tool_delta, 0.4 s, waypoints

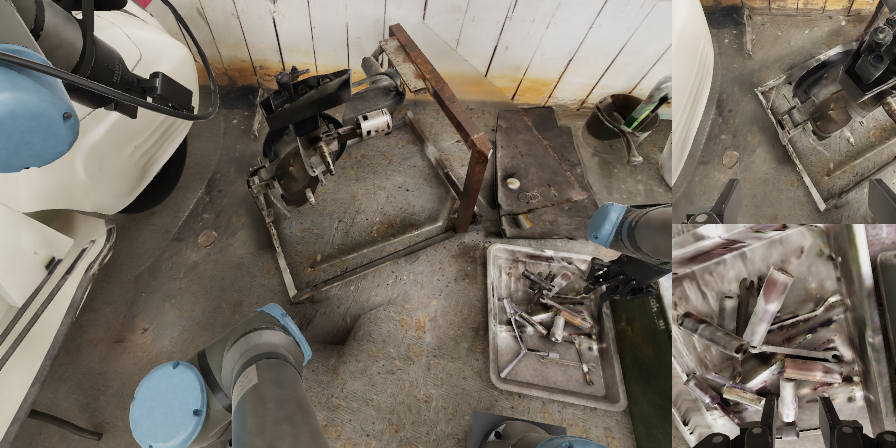R 558 817 254, -20 97 -15, 88 11 -46, 34. L -279 342 393, 9 89 45, 99 -2 -14, 88. Camera 944, -6 87 49, 100 7 0

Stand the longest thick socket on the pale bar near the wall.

R570484546507477543501
